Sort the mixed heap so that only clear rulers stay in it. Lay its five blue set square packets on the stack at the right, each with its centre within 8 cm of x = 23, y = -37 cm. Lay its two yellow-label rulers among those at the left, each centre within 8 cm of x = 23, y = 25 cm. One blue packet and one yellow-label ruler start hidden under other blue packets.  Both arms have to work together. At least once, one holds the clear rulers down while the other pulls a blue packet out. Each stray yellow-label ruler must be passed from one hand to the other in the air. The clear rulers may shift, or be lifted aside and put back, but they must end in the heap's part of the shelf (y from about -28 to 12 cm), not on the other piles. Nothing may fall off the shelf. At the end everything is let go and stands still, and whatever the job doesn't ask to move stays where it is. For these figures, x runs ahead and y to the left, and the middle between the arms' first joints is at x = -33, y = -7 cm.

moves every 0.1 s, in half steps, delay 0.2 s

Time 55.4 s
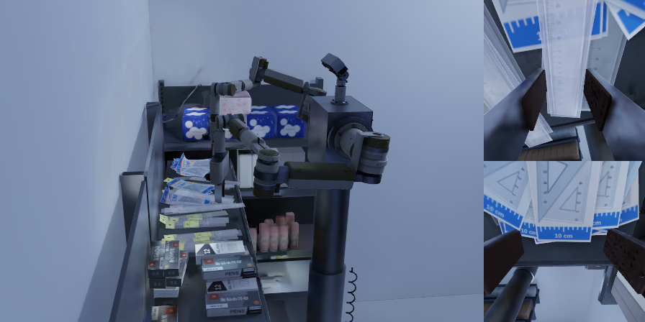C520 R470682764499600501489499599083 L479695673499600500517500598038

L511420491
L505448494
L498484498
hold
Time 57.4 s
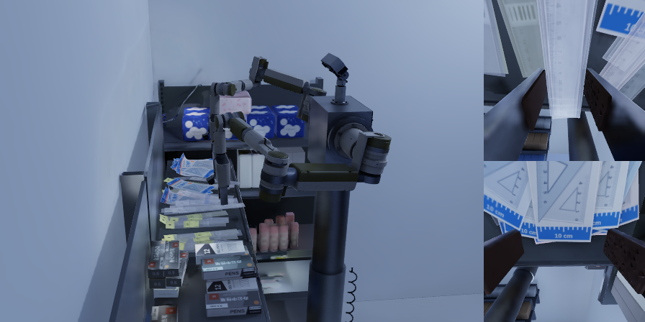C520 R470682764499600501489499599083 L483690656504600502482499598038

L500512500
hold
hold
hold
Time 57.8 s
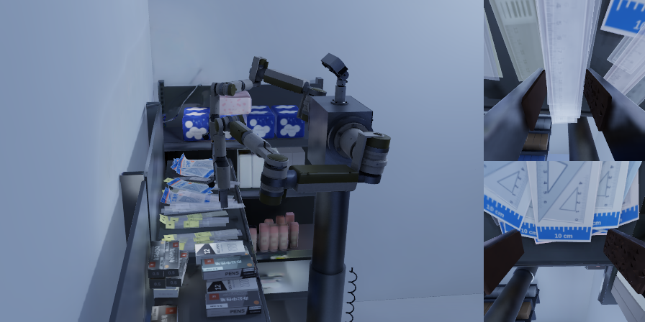C520 R470682764499600501489499599083 L483692656504600501482499598038

hold
L500498500500500500514
L500496500500500500512
L500484500
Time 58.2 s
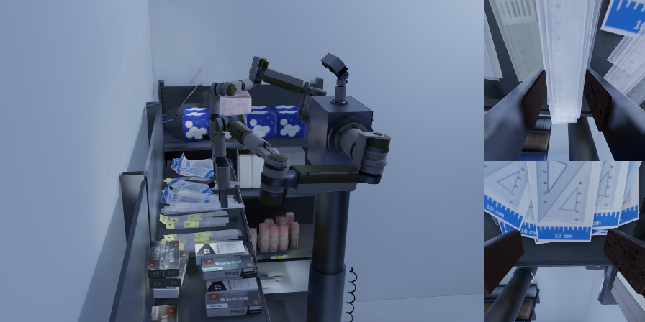C520 R470682764499600501489499599083 L483692656504600501482499598041

L500472500
L500450500
L500434500
L498458500
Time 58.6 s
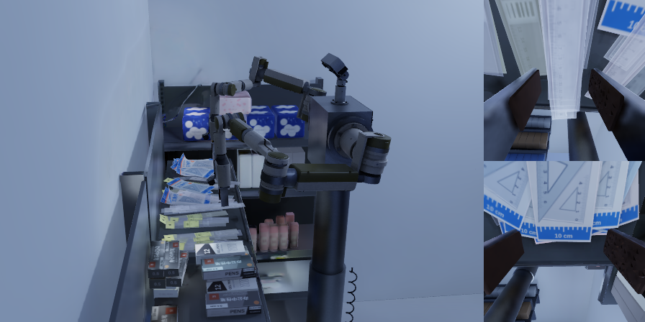C520 R470682764499600501489499599083 L484687656505600502481499598050

L498488500
hold
hold
L499506510500506500500
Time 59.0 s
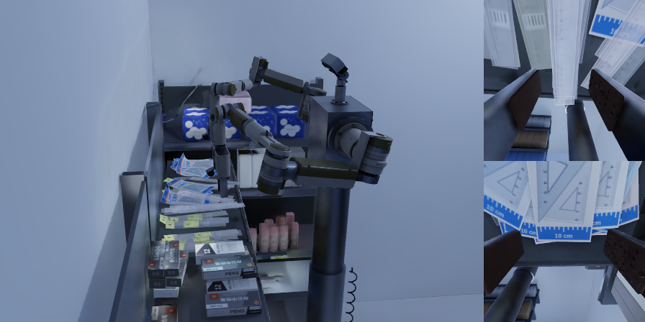C520 R470682764499600501489499599083 L483681656504600502481499598050

L497524532500524504500
L498542558499542506500
L502548575499550506500
L504544573499548506500
L505530551500532504500
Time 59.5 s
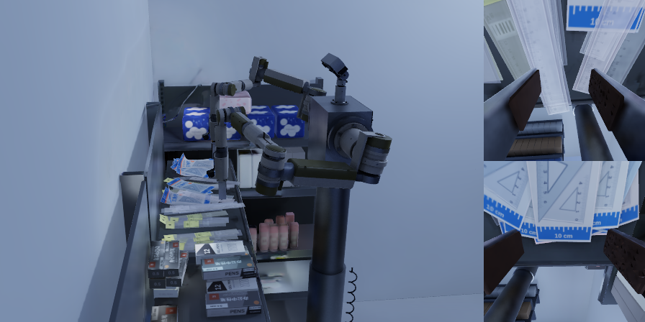C520 R470682764499600501489499599083 L482687664501600501503499600050

L504514521500512500500
L502502504
hold
hold
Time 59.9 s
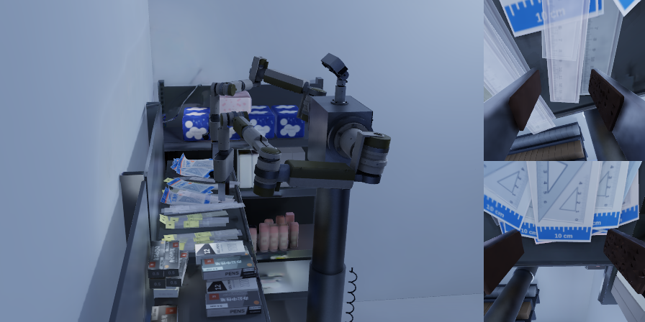C520 R470682764499600501489499599083 L483692672499600500522500598050

hold
L498502500
L498504500
L500504500
L500506500
L500506500
L500506500
L498504500
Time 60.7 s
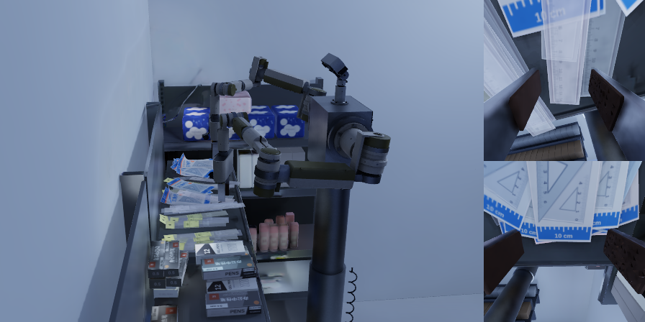C520 R470682764499600501489499599083 L483693672499600500522500598050

L500504500
L500506500
L500506500
L500504500
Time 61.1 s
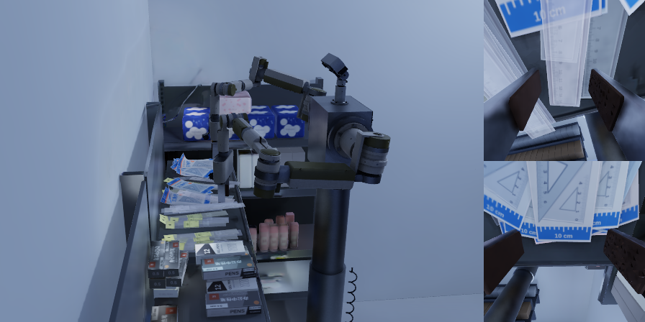C520 R470682764499600501489499599083 L483694672499600500522500598050

L500504500
L500504500
L498504500
L500506500
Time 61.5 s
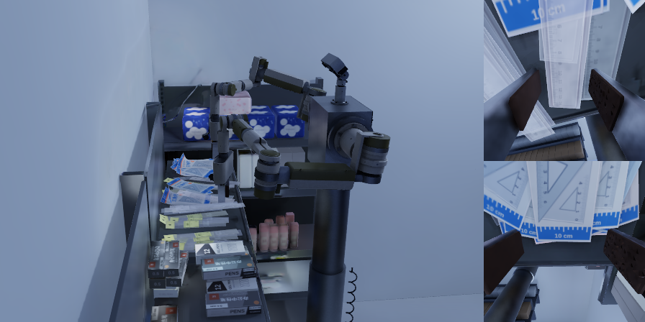C520 R470682764499600501489499599083 L483695672500600500522500598050

L500506500
L500504500
L500504500
L498506500
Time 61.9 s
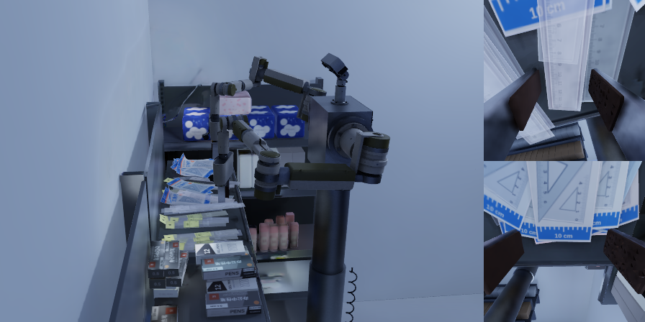C520 R470682764499600501489499599083 L483696672499600500522500598050

L500500500
L500500500
L500500500
L500498500
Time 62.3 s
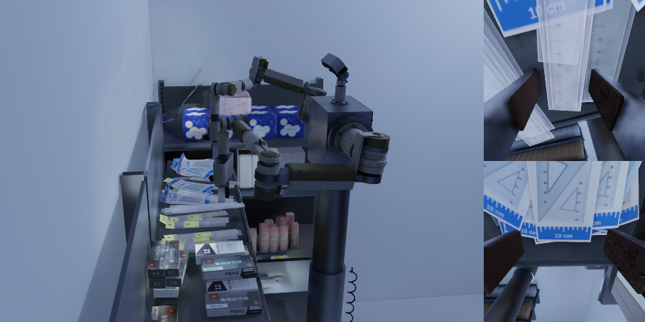C520 R470682764499600501489499599083 L483696672499600500522500597050

L500496498
hold
hold
hold
L500502500
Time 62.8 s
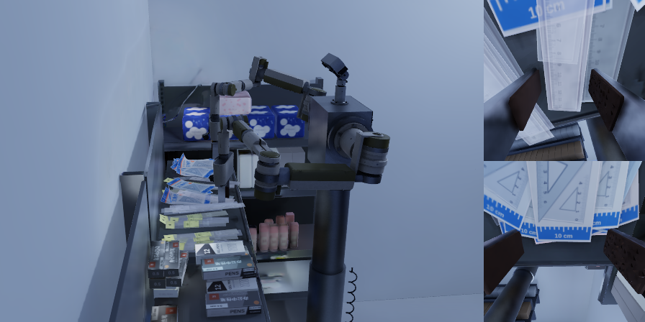C520 R470682764499600501489499599083 L483696672499600500522500598050

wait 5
L500502500502500500500
L500502500504500498500
hold
hold
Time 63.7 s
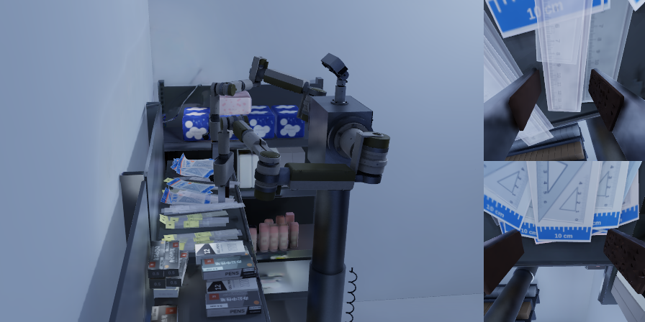C520 R470682764499600501489499599083 L483696673500600502522499597050

hold
hold
L500500502502500500480
L500500500502500500480
L500500500500500500491
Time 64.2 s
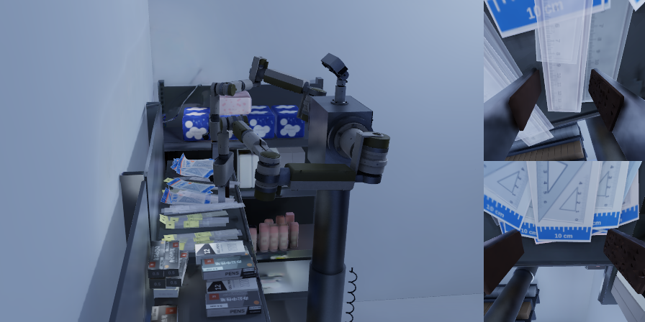C520 R470682764499600501489499599083 L483696673500600502523498597044

L500500500500500500491
L500500500500500500491
L500490500
L500478502
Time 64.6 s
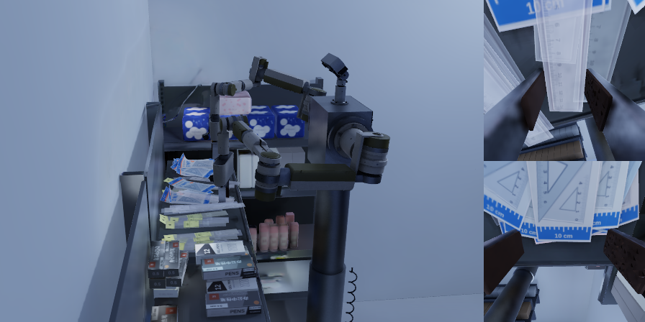C520 R470682764499600501489499599083 L483696673500600503522497597038

L504448496
L509420491
L505448492
L498484498
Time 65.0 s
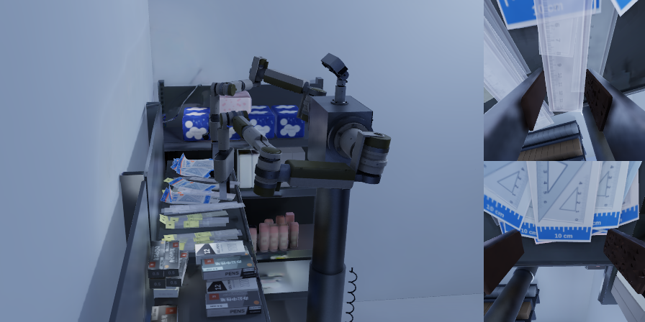C520 R470682764499600501489499599083 L484689672501600503522497597038

hold
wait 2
L501502490500494498490
L501510468500476496490
L502516446501456492490
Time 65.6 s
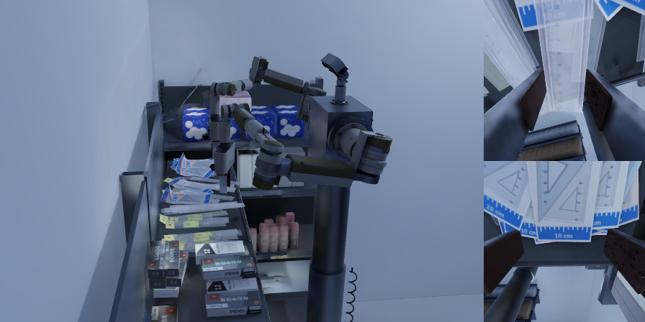C520 R470682764499600501489499599083 L484684671500600503521497598038

L505518434499448490490
L505516438499454490490
L504512458499470494490
L502506482500488498490
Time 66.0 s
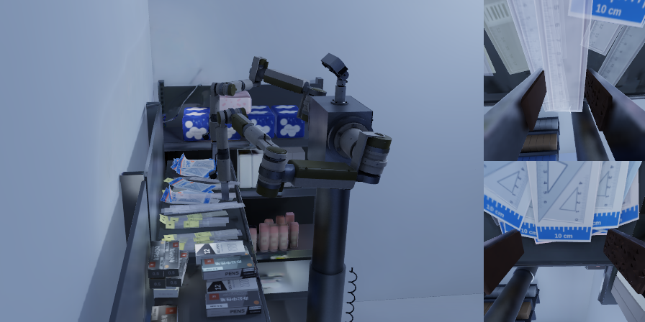C520 R470682764499600501489499599083 L485688659506600503487497599038

L500502496
hold
hold
hold
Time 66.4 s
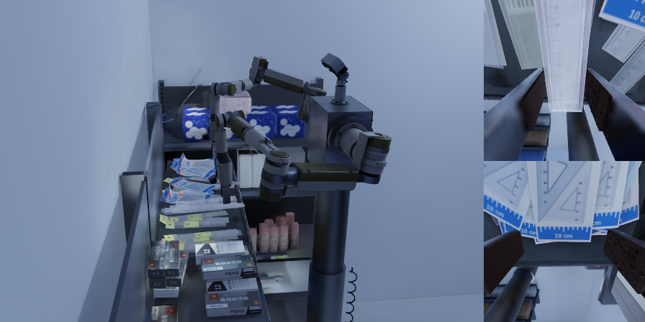C520 R470682764499600501489499599083 L485688657506600504481498598038

L500506500
L500518500
L500520500
L502510500
hold
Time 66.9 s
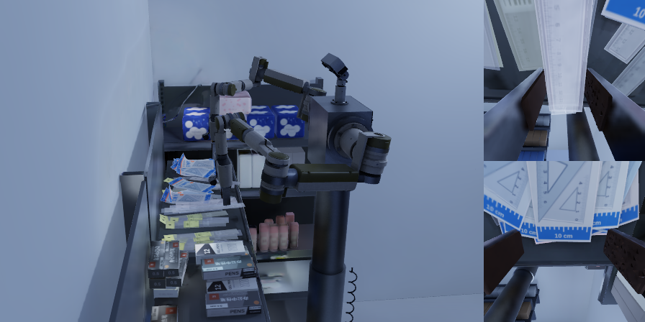C520 R470682764499600501489499599083 L485691657507600504481498598038

hold
hold
hold
L498498500500500500514
L500498500500500500512
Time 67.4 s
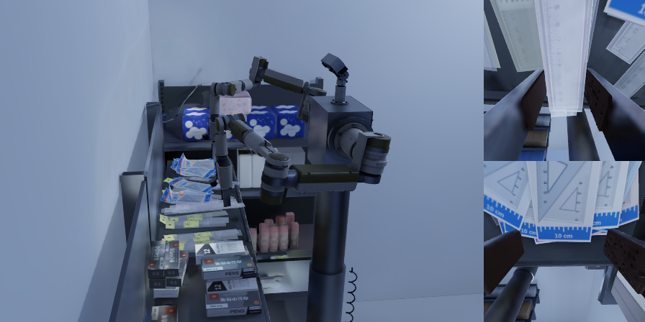C520 R470682764499600501489499599083 L486691657507600504482498598038

L500484500
L500472500
L498450500
L500434500
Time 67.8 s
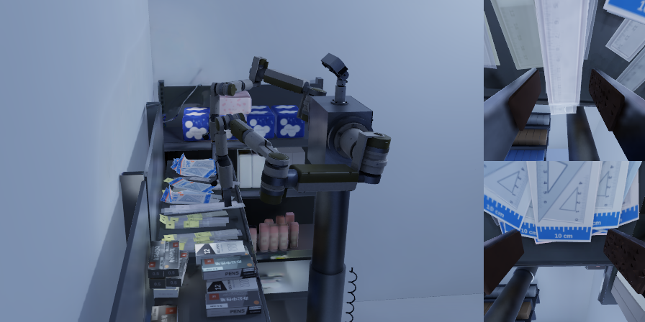C520 R470682764499600501489499599083 L486689657507600504481497598050

L502432464
L506438428
L505438412
L506438410
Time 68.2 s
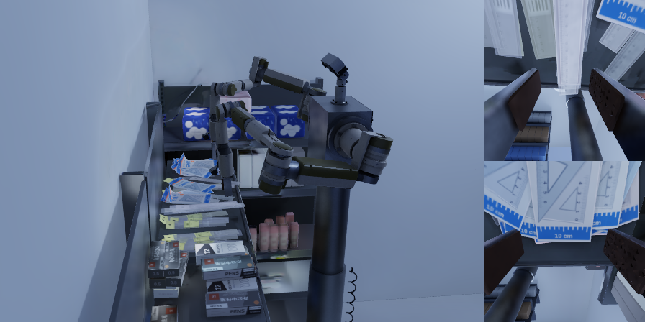C520 R470682764499600501489499599083 L487678652507600504482498598050

L507440412
L507440412
L503464450
L500488486
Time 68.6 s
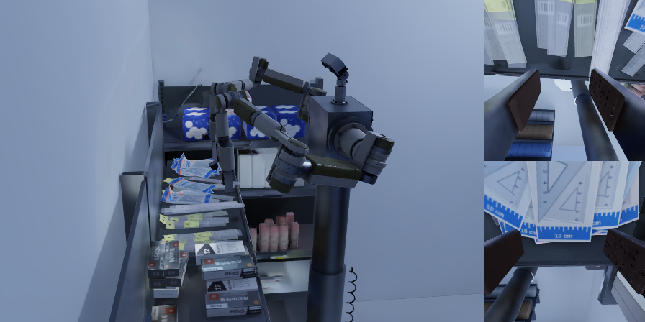C520 R470682764499600501489499599083 L489664631507600503482498598050

hold
hold
R496500496
R482500480500508500500
R462500460500514500500
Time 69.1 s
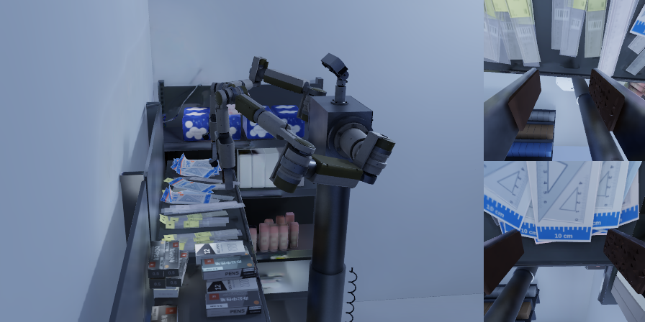C520 R469682764499600501489499599083 L488661629506600504481498598050

R448504440498518500500
R442506421498524500500
R440510407500528500500
R439514393500530500500
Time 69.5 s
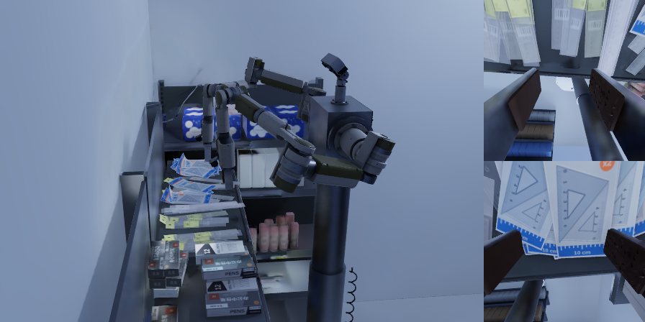C520 R461682755499600501501499600083 L488661629506600504481498598050

R446518386500530500500
R456520383500530498500
R466522384498530498500
R477524391498528500500
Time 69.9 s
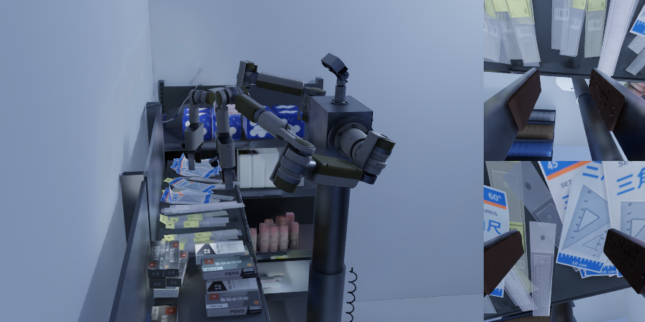C520 R447685730499600501527500596083 L488661629506600504481498598050

R488522404500524500500
R494520421500520500500
R500516440500516500500
R502508464500508500500
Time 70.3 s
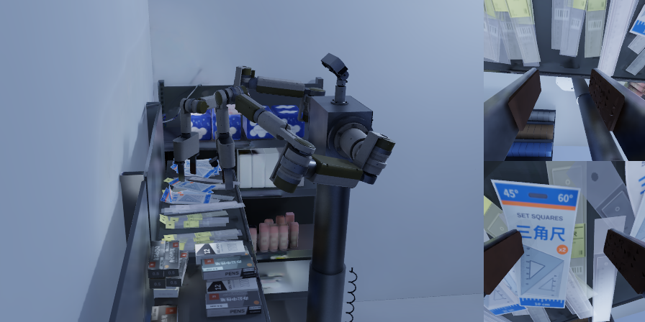C520 R444689712499600500544500590083 L488661629506600504481498598050

R502504484
hold
hold
hold
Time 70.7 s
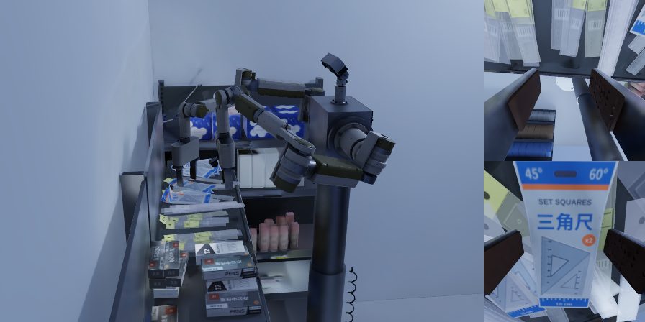C520 R444690706499600500548501588083 L488661629507600504481498598050

hold
R502500502496500500500
R502502502494502499500
R502502504492502499500
R504502502490500501500
R502504504492500501500
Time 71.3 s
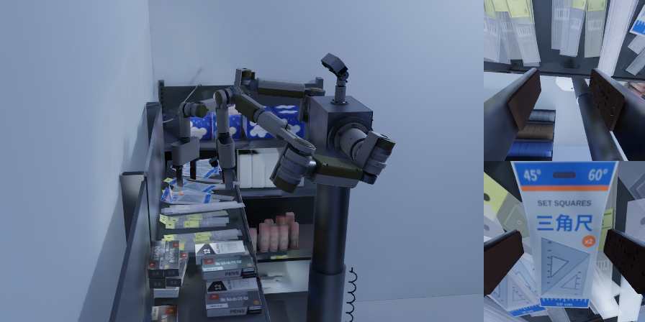C520 R444691706499600497549503587083 L488661629507600504481498598050

R502504504492500499500
R504502504492502499500
R502502504
R500504502
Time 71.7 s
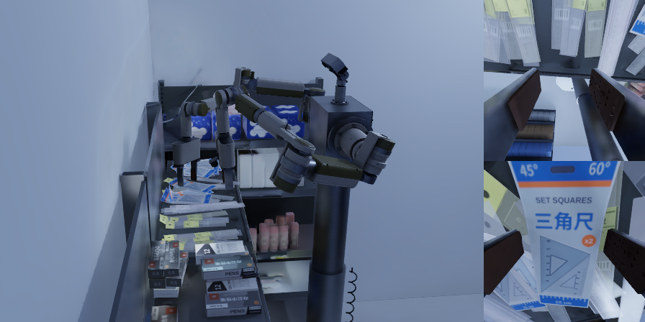C520 R444691706499599490549509587083 L488661629507600504481498598050

R502506500498500500500
R502506500
hold
R500504500
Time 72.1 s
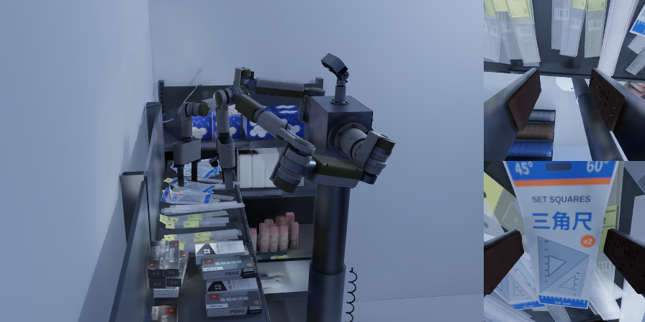C520 R445692707499599488550511586083 L488661629507600504481498598050

R500504500
R502506500
R500506500
hold
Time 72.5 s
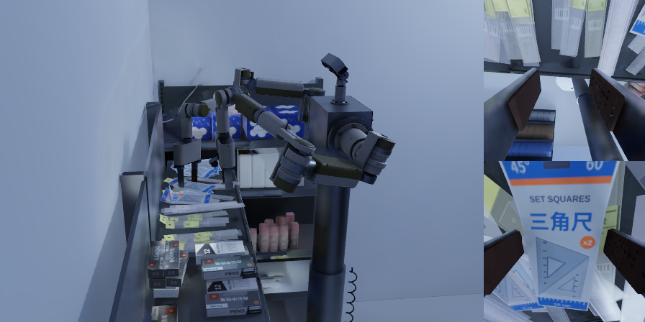C520 R445693707499599488550511586083 L488661629507600504481498598050

R500500498
R498498496
R496498496
R498498496
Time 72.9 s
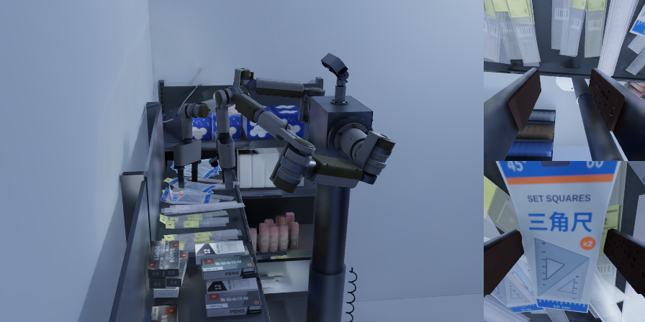C520 R445693707500599488550511586083 L488661629507600504481498598050

hold
R498500498
R496502496
R499502494
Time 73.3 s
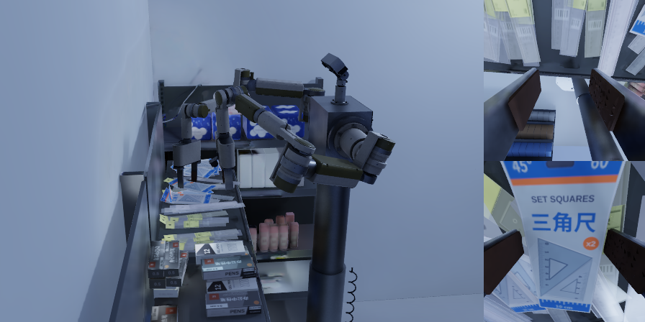C520 R444693706499599488550511586083 L488661629507600504481498598050

R500502496504500496500
R500504498507498495500
R500504496507498495500
R500504498509500495500
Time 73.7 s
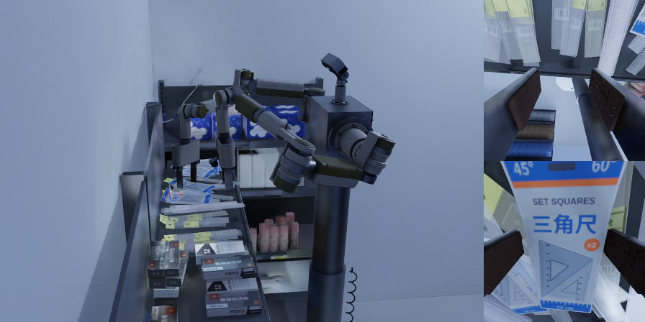C520 R444693705501599490550509586083 L488661629507600504481498598050

R500504498508500497500
R502506496506500497500
R500504496
hold
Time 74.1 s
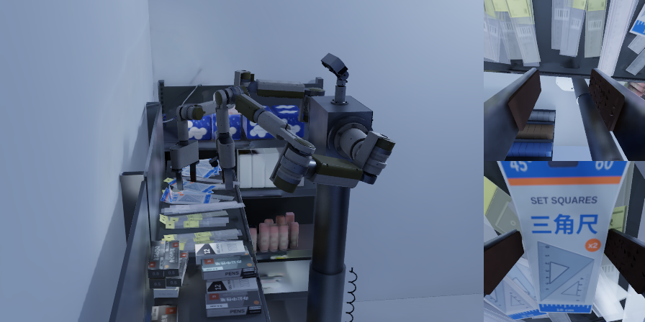C520 R444695705504600496550501587083 L488661629507600504481498598050

hold
hold
hold
R500500500502500500492
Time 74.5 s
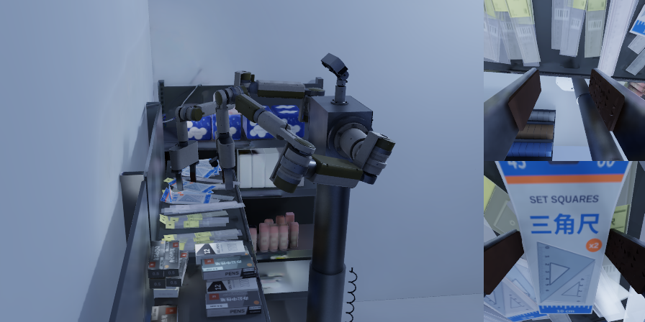C520 R444695705505600496550501587083 L488661629507600504481498598050

R500500500502498500492
R500500500500498500495
R500500500500500500495
R500500500500500500495
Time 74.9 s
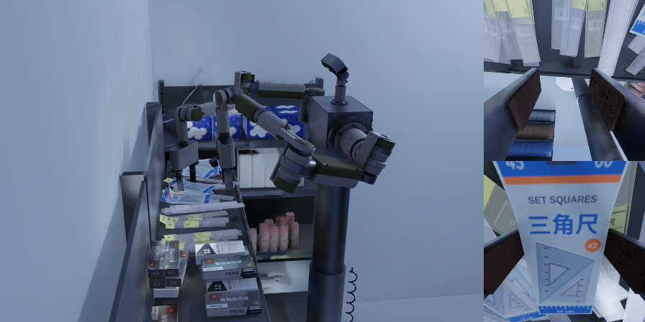C520 R444695705505600497549500587081 L488661629507600504481498598050

R500500500500500500505
hold
R500488500
R500478500
R514450501
R530426503
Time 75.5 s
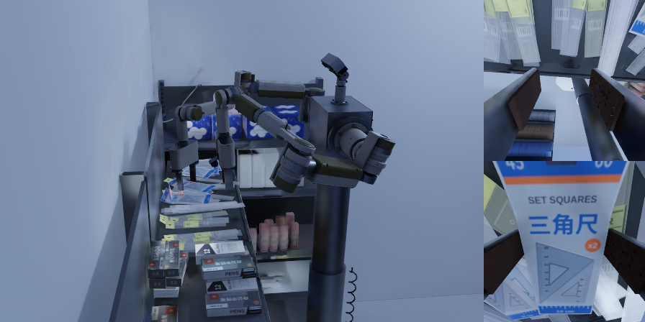C520 R444693705505600497549500587080 L488661629507600504481498598050

R518450504
R502486502
hold
hold
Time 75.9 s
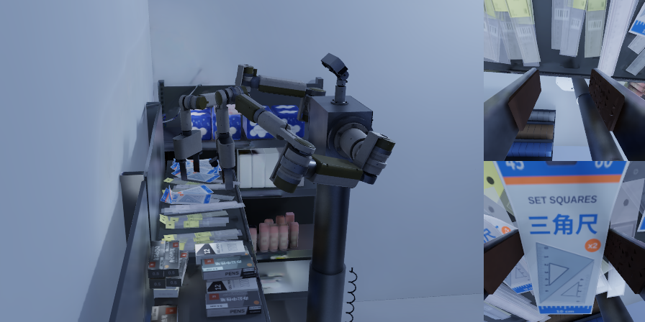C520 R448684705505600497549500587080 L488661629507600504481498598050

hold
R497500508500498500500
R488502533500490500500
R481502564500480502500
R476504594500472504500
R476508616500466504500
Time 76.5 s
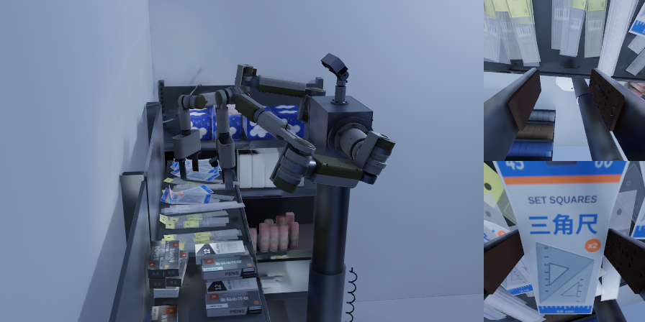C520 R446684710505600497544501590080 L488661629507600504481498598050

R480510631500464504500
R488512635500464504500
R496512634500464504500
R503512623500466502500
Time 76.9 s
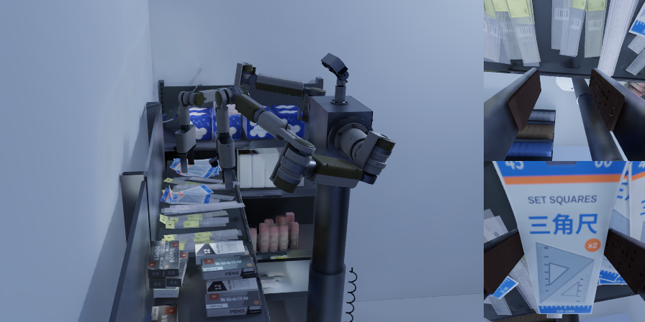C520 R442686738502600498515501599080 L488661629507600504481498598050

R509510606502470502500
R510508579502478502500
R507506547500488502500
R504502519
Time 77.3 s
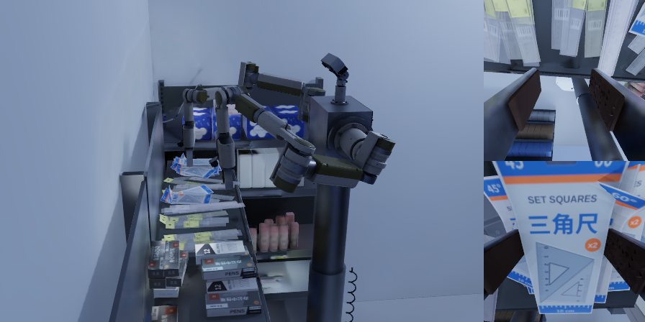C520 R443688759500600499492501600080 L488661629507600504481498598050

R502500504
hold
hold
hold
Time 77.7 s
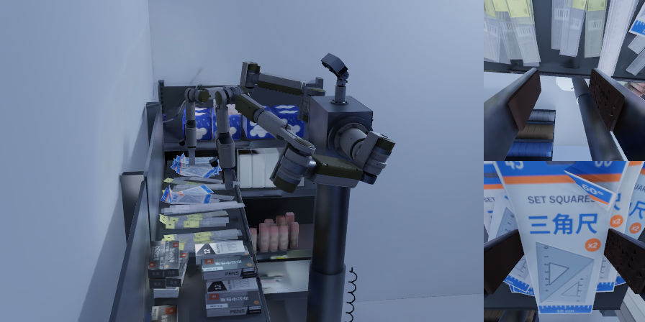C520 R444688762500600499490501600080 L488661629507600504481498598050

R500508500
R500520500
R500522500
R500512500
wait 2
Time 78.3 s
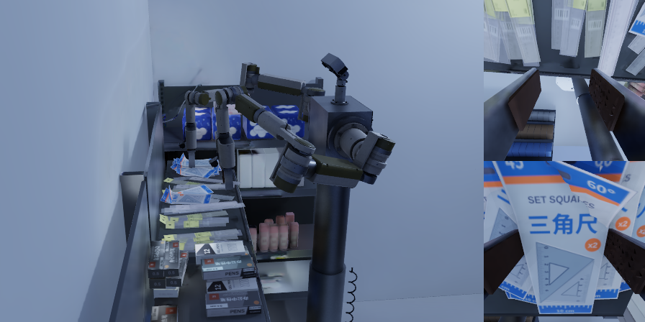C520 R443691762500600499490501600080 L488661629507600504481498598050

hold
hold
R500498500500500500514
hold
R500484500
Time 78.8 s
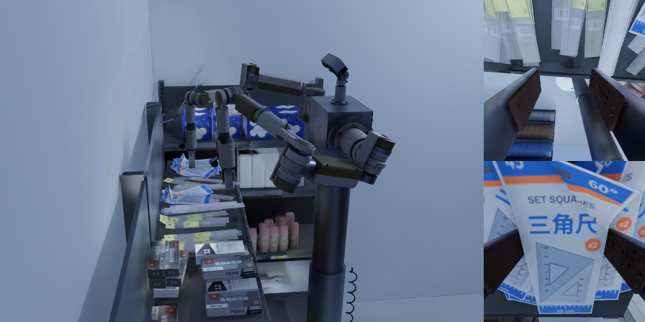C520 R444691762500600499490501600082 L488661629507600504481498598050

R500472500
R500450500
R500434500
R498456500
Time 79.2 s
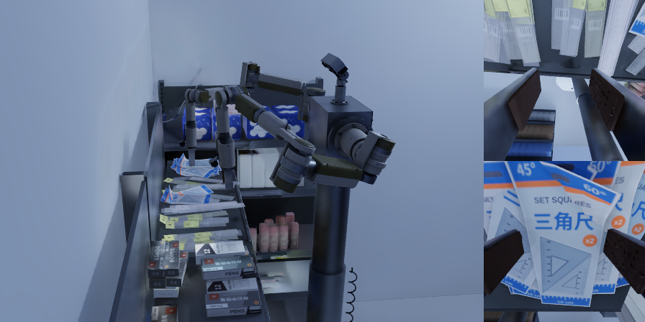C520 R444687762500600499490501600083 L488661629507600504481498598050

R498486498
hold
hold
hold
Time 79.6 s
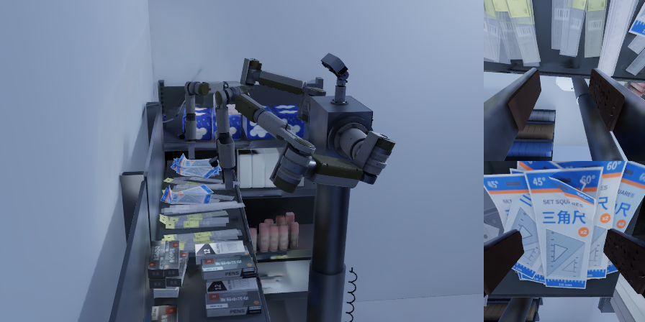C520 R444680761499600499490501600083 L488661629507600504481498598050

hold
R497500488
R495502455500502500500
R493506411502504500500
R496510369502506502500
R506514334502508502500
R522518311502508502500
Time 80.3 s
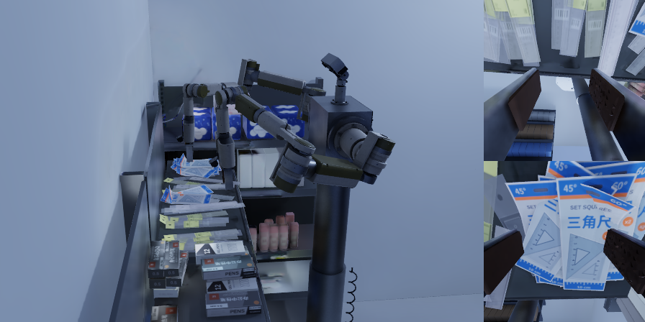C520 R442681745499600500494500600083 L488661629507600504481498598050

R542522297502506502500
R560526297502506502500
R575526307500506502500
R583526326500506502500
